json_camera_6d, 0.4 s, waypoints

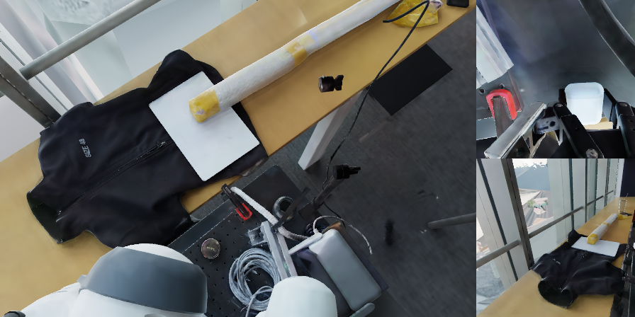R -276 348 949, -1 32 95, -90 42 -15, 44. Camera 1091, 0 -31 -95
{"arm": {"position": [-0.276, 0.348, 0.949], "rotation": [0.445, 0.850, -0.280, -0.895, 0.418, -0.154], "gripper": 0.044}}

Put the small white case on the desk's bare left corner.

{"arm": {"position": [-0.272, 0.355, 0.957], "rotation": [0.444, 0.852, -0.279, -0.896, 0.419, -0.146], "gripper": 0.003}}
